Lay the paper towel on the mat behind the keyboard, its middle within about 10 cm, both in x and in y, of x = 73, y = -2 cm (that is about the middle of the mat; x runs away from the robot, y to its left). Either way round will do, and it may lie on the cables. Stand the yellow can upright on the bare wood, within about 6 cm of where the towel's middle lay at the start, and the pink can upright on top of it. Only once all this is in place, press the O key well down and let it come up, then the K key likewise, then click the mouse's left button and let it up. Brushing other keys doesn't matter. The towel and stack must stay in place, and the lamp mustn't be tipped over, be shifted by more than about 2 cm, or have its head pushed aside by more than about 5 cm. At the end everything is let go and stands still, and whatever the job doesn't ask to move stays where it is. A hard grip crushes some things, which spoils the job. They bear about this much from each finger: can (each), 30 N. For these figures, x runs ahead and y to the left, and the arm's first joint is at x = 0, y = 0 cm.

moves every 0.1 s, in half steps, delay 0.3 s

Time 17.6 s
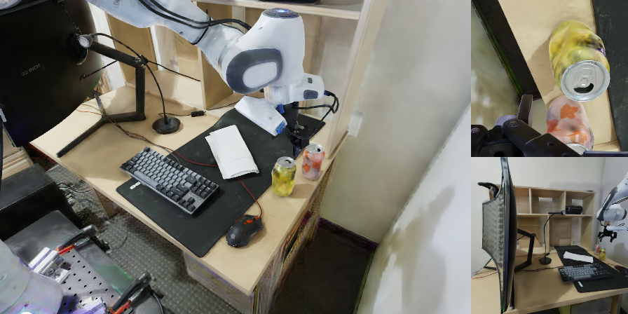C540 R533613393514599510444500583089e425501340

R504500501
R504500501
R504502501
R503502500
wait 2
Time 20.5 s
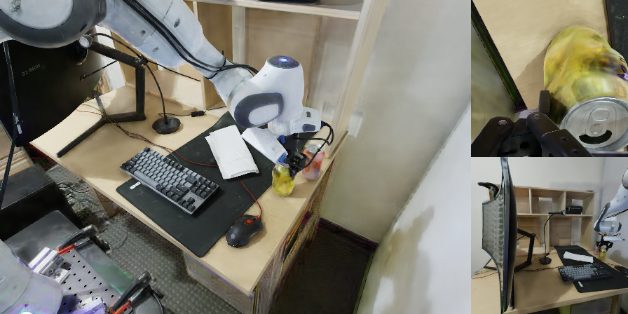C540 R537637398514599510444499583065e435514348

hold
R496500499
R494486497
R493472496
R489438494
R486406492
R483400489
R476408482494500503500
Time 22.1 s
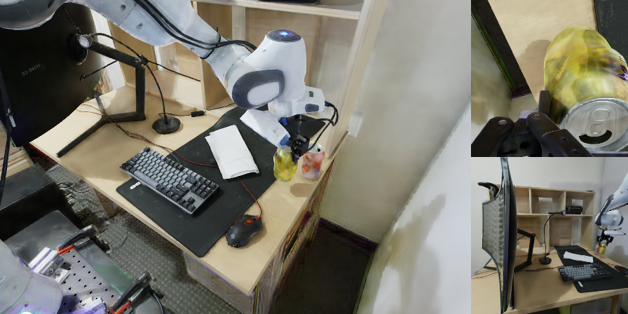C540 R537623399515598513443498582065e430507344

R494492494
R497496497
hold
hold
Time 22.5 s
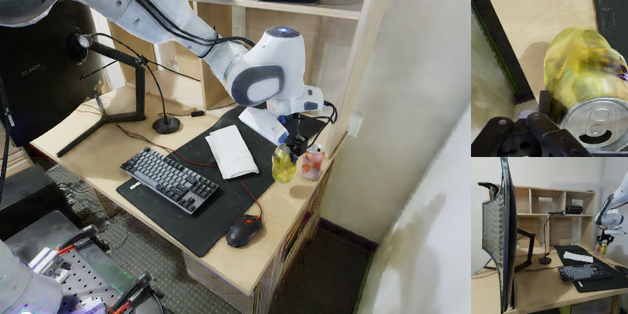C540 R535621397514598510443500582065e429506343

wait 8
R486502503
R467502504500498500500
R419500508500494500500
R376496509501490499500
R339490509503486497500
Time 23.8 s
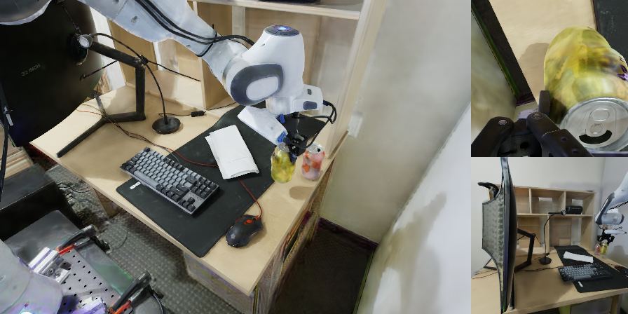C540 R534621397514599510444500583065e428505343

R315484508503486497500
R302482504503486497500
R299480501504486499500
R301480500506484497500
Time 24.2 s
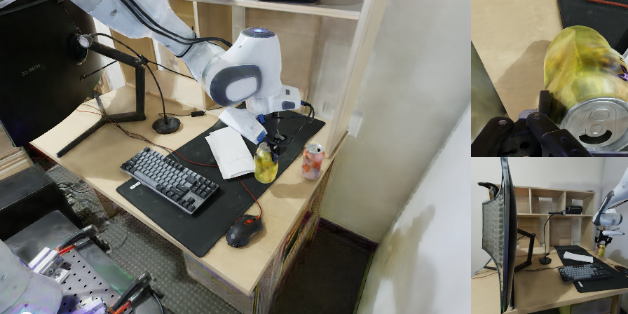C540 R519623399513599509439500579065e421500341

R305482498506484497500
R309482500506484497500
R310482501507486499500
R313480504508486497500
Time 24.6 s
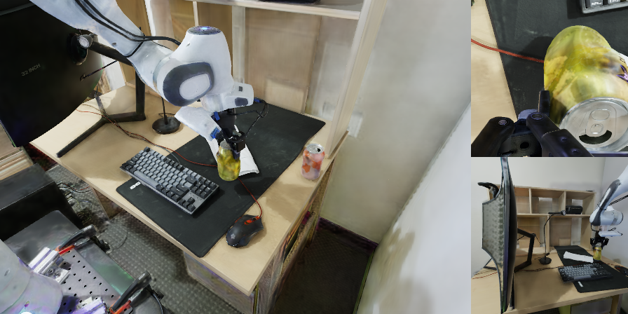C540 R490622402512599509433501574065e409491334

R315480505508486497500
R318480505508486497500
R319480507507486499500
R320480508507486499500
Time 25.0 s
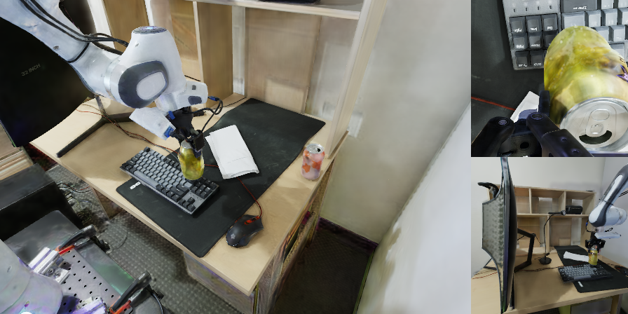C540 R461622403511599510427501568065e400485324

R325480509507486499500
R325482512507486499500
R326484514507486499500
R329486525507486499500
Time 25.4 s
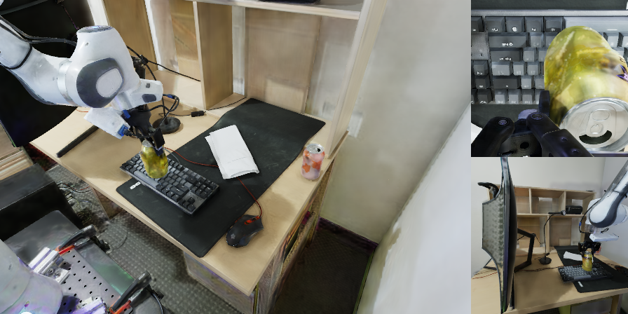C540 R432621405510599511421501562065e392483315

R332486536506486497500
R342488560504486499500
R351492583504486499500
R368496617503488500500
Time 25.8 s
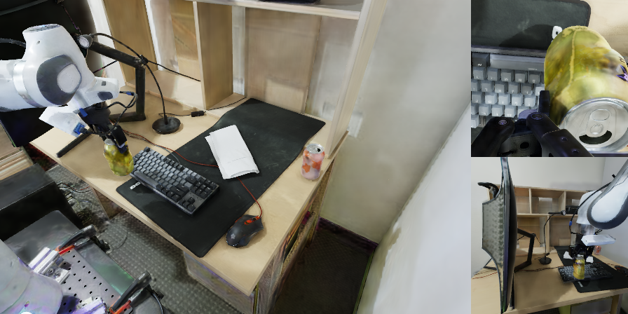C540 R404620408509599513416500555065e387482311

R382506642500488500500
R406522655496490501500
R426538660494492503500
R453570630494496503500
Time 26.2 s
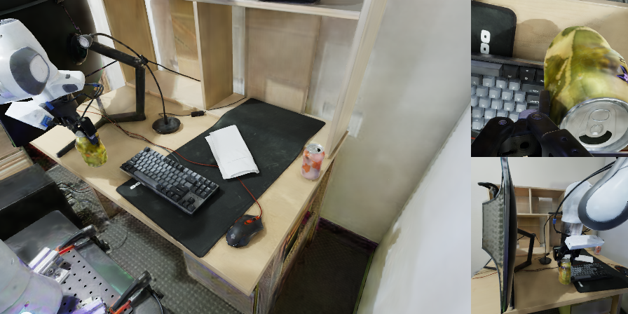C540 R381618417509598517412500548065e384483315

R469596599
R482600564
R488592547
R492566537
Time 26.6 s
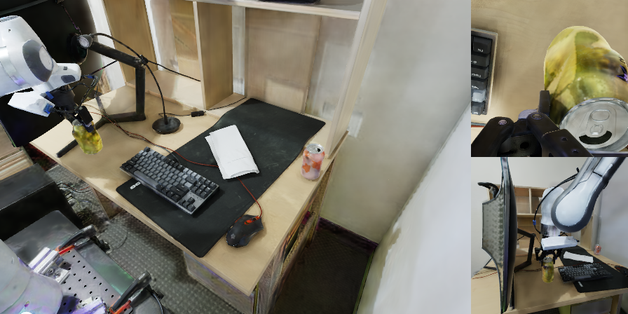C540 R370622435508598517410500543065e384487333

R495546531
R496524521
R497510514
R499502513504502501524
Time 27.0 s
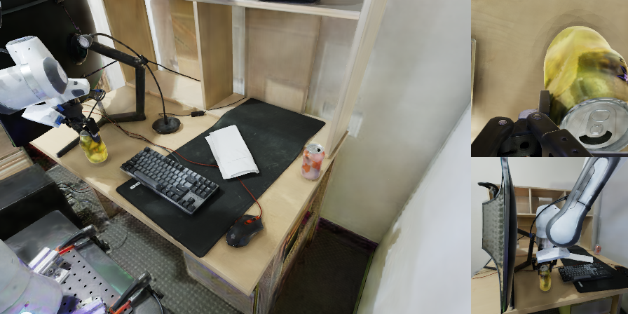C540 R369635439508599514410501543065e385493346

R497504511504502501524
R497504511504500501522
R497504511504500501513
R499502510
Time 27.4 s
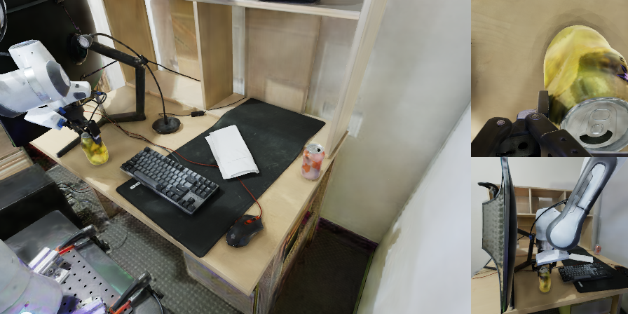C540 R369636440508599514410501543071e385494348

R500502511
R500504508
R500504506
R499504504
